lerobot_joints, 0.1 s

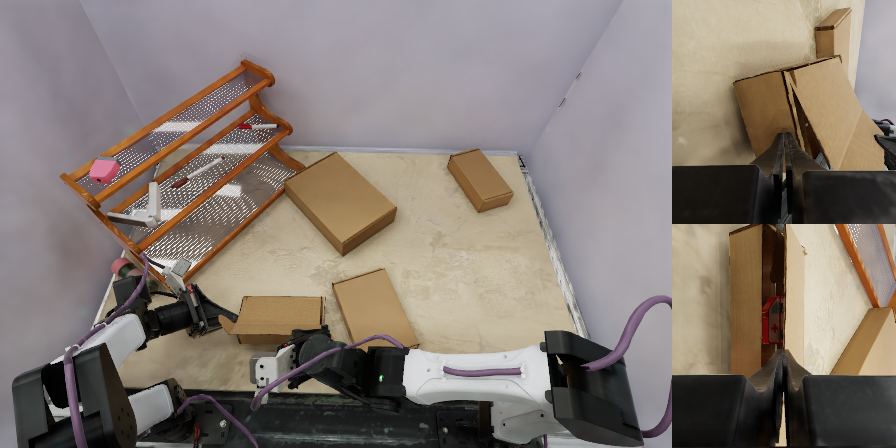R joints 80 85 46 6 18 -41, 143 80 130, 44 74 -51, 74 2 67, 2. L joints 25 71 19 -17 64 -8, 203 228 61, 50 -76 -42, 1 -48 88, 0. Camera -89 -3 856, 56 1 -83, 3 -100 0
{"right_j1.pos": 80.2, "right_j2.pos": 84.5, "right_j3.pos": 46.3, "right_j4.pos": 5.9, "right_j5.pos": 18.3, "right_j6.pos": -40.7, "right_grip.pos": 2, "left_j1.pos": 24.7, "left_j2.pos": 70.7, "left_j3.pos": 19.3, "left_j4.pos": -17.3, "left_j5.pos": 63.7, "left_j6.pos": -8.5, "left_grip.pos": 0}

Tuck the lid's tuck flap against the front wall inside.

{"right_j1.pos": 80.2, "right_j2.pos": 84.5, "right_j3.pos": 46.3, "right_j4.pos": 5.9, "right_j5.pos": 18.3, "right_j6.pos": -40.7, "right_grip.pos": 0, "left_j1.pos": 26.5, "left_j2.pos": 72.3, "left_j3.pos": 20.9, "left_j4.pos": -22.2, "left_j5.pos": 64.4, "left_j6.pos": -2.8, "left_grip.pos": 0}
